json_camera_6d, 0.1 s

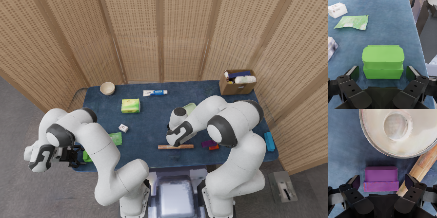R 61 199 1257, -8 56 82, 45 76 -47, 82. L -525 320 1209, 79 21 58, 15 85 -51, 85. Camera 1211, -2 -52 -86
{"right": {"position": [0.061, 0.199, 1.257], "rotation": [0.889, -0.331, 0.316, 0.451, 0.756, -0.474], "gripper": 0.082}, "left": {"position": [-0.525, 0.320, 1.209], "rotation": [0.595, -0.488, -0.639, 0.149, 0.848, -0.508], "gripper": 0.085}}

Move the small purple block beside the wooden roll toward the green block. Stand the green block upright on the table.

{"right": {"position": [0.062, 0.197, 1.256], "rotation": [0.889, -0.333, 0.315, 0.451, 0.757, -0.473], "gripper": 0.082}, "left": {"position": [-0.525, 0.321, 1.209], "rotation": [0.595, -0.488, -0.638, 0.150, 0.848, -0.509], "gripper": 0.085}}
